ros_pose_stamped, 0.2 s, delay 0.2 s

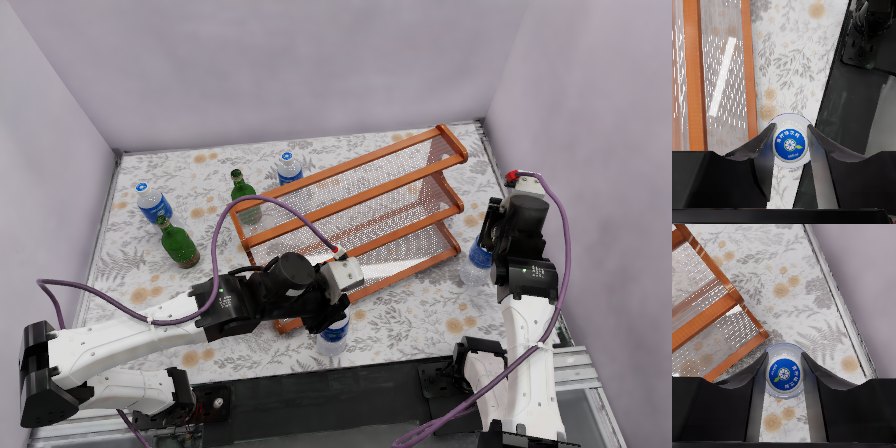R 239 -379 227, 80 -29 -52, -33 -94 1, 29. L 110 -45 216, 23 -77 -60, -95 -30 2, 29. Camera -179 -27 953, 54 -3 -84, -9 -100 -2
right_pose: {position: {x: 0.2394, y: -0.3791, z: 0.2269}, orientation: {x: 0.861, y: -0.143, z: 0.481, w: 0.088}}
right_gripper: {position: 0.0290}
left_pose: {position: {x: 0.1100, y: -0.0447, z: 0.2156}, orientation: {x: 0.722, y: -0.526, z: 0.358, w: 0.272}}
left_gripper: {position: 0.0290}

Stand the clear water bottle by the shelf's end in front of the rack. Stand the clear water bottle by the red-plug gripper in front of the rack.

right_pose: {position: {x: 0.2456, y: -0.3616, z: 0.2131}, orientation: {x: 0.864, y: -0.100, z: 0.490, w: 0.055}}
right_gripper: {position: 0.0000}
left_pose: {position: {x: 0.1358, y: -0.0901, z: 0.2189}, orientation: {x: 0.715, y: -0.506, z: 0.392, w: 0.281}}
left_gripper: {position: 0.0000}
